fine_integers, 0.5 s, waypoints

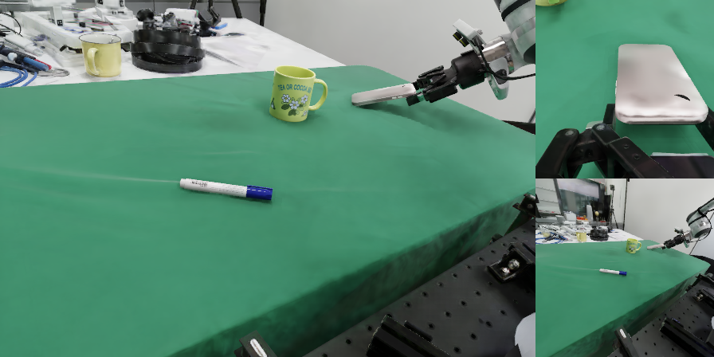R 558 -438 43, 57 57 -59, 71 -70 2, 71. Camera 38 359 315, 67 -52 -53, -55 -83 12
55774,-43766,4260,-23331,-9888,-11958,7136

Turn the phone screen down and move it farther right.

53833,-44157,1660,-24734,-10460,-9670,3042
